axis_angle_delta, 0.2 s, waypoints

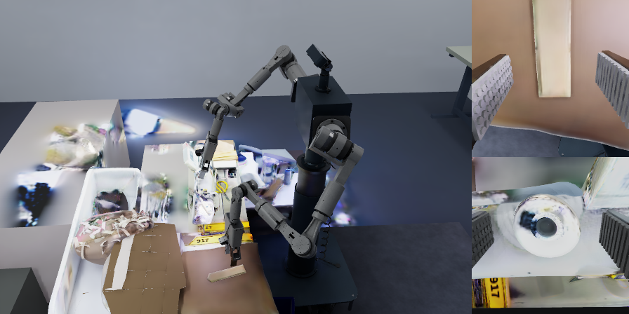R 486 13 227, 30 -2 -95, -6 -100 1, 74. L 391 427 100, 8 3 -100, 22 -98 -1, 60. Camera 495 1561 1365, -9 -82 -56, -99 11 0

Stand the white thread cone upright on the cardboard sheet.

right position: -0.1 0.2 0.1; rotation: -0.07 -0.82 0.57 0.2; gripper: 7.5
left position: 0.0 0.0 0.0; rotation: -0.62 0.66 0.42 0.1; gripper: 6.1
